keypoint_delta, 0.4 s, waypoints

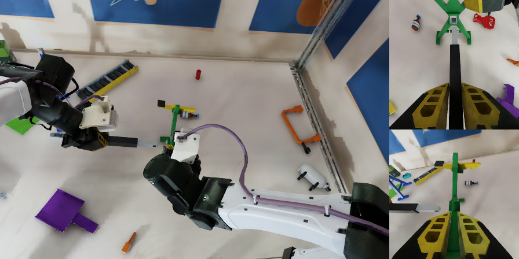R 17 578 306, -15 48 86, 98 18 7, 10. L -159 580 322, 57 82 4, 8 -1 -100, 18. Camera 699, 10 84 54, 99 -12 0

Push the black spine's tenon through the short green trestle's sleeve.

R501501500509503500490499499 L503499501498501514500501488
